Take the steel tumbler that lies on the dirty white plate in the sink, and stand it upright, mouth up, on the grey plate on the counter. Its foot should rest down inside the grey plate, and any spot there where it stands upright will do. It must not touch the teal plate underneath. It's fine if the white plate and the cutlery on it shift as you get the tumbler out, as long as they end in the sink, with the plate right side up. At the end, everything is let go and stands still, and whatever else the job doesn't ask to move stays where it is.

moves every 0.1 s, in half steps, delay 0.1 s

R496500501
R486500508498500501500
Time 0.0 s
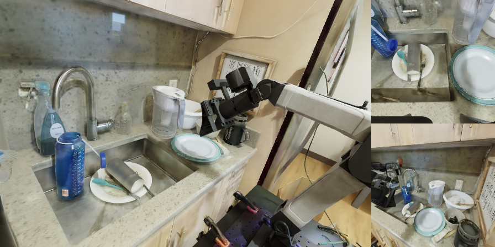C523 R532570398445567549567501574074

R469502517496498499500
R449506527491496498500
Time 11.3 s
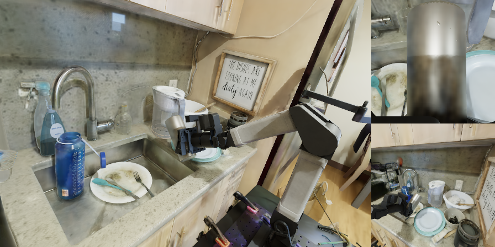C523 R516606423444546569579502562069

R527394565544506531490
R520394573546506531490
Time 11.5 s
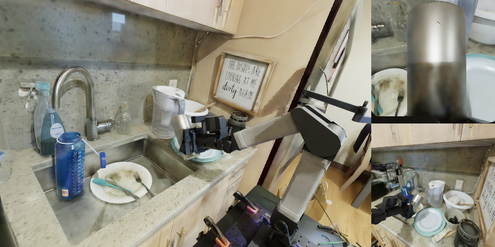C523 R523606428447541574582501557069

R517392576550504532490
R524396585555504534490
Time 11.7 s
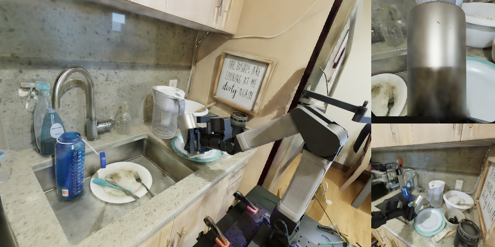C523 R525604431447535577583501556069

R516404570547502528490
R511420578547504526490
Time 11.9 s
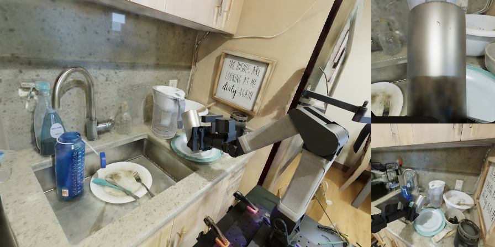C523 R530602437449527582585501552069

R506432581547502526490
R506440581549502526490
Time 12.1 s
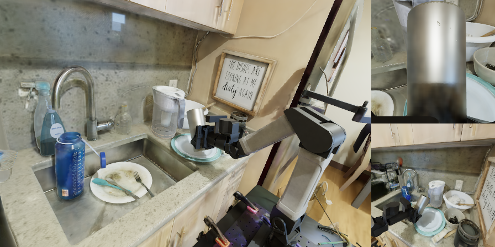C523 R531602441450521584586501551069

R510450587548504524490
R507448592551506525490
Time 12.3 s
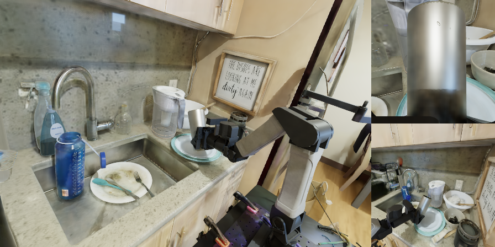C523 R534606446452517586587501549069

R495432578550502523490
R482430578550500521490
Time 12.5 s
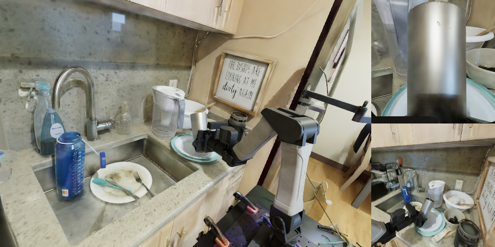C523 R536612451454514588589501546069

R476420577550500521490
R475434575545500521490
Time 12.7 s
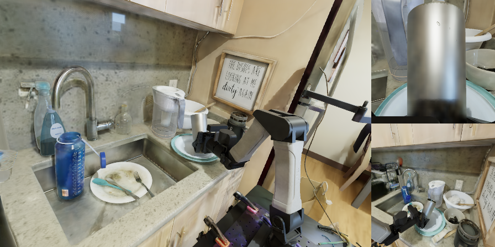C523 R535612455454507589589501546069

R483432557538500516490
R487446543530498512490
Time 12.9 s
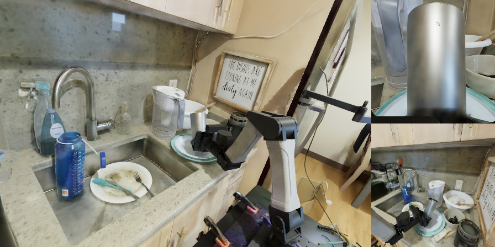C523 R534612459455501589589501545069

R487458535525498509490
R486464537524498510490
